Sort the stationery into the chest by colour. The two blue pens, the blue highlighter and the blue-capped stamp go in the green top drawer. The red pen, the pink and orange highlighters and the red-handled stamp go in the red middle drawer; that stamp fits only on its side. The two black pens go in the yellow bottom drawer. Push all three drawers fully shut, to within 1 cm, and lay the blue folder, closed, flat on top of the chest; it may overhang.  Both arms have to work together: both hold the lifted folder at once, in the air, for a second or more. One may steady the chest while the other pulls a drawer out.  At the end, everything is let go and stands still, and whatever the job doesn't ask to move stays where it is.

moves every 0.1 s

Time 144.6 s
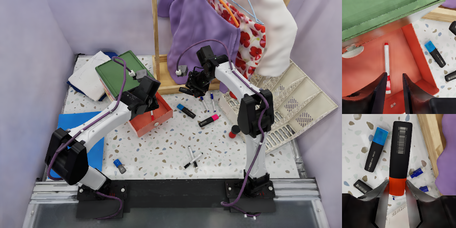C561 R530720399460591510524500597027 L479705376507573568595475517026

R489433477506525502490 L486467477489493499500
R495451478502523501490 L482485472485492500500
R497460476500524500490 L480494468482490500500
R497460473499525499490 L481494467481489498500
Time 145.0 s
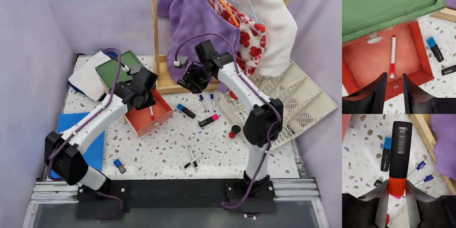C561 R525702393461589523545497589027 L475695371502579561594477527026

R497461475500522499490 L485496470483490498500
R490462475501522499490 L485499467482491497505
R484464478502522499490 L484500464482491498506
R475473481503520499490 L483500461485493498506
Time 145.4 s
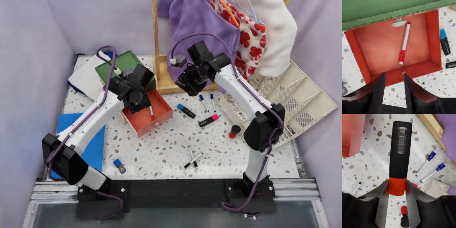C561 R521696386467590527560498580027 L470694363497587549590481539031

R468482482503517500490 L483498460489494498500
R466491485503515500490 L483497460496498497500
R465497489503514499490 L482497458502501497500
R463501493503513499490 L483501458508506498505
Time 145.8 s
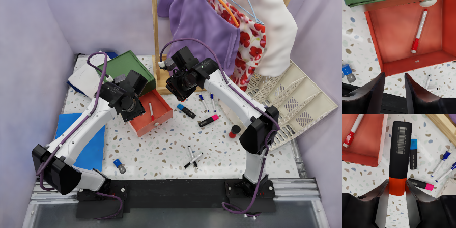C561 R510695380469590529567499574027 L465693352497589546589481542033

R461504494503513499490 L486502462513509499505
R461505493503513499490 L489506468516510500506
R461503493503513499490 L489507475517510500500
R461501493503513499490 L488511479512507501500
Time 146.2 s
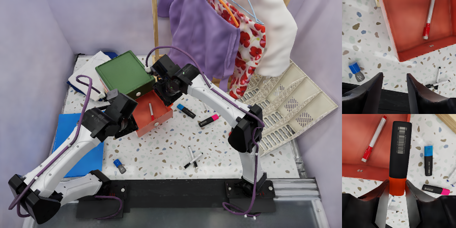C561 R496699376472591530572500569027 L460695340503582557591475532039

R463502492503513499490 L487515481508504501500
R472504493503511498490 L486521481501501501500
R481505494502510497490 L485528480495498501500
R492506499502508496490 L483533479488494501505
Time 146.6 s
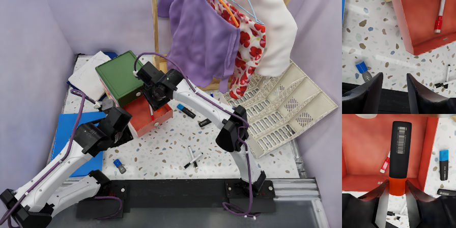C561 R486703373474592530576500565027 L456700334502581558592475531039

R498506503503507496490 L482538477483491500505
R502512504502505495490 L480542474478488499505
R502517503502504494490 L481544470475488498500
R502522503502503494490 L484541470475489498500
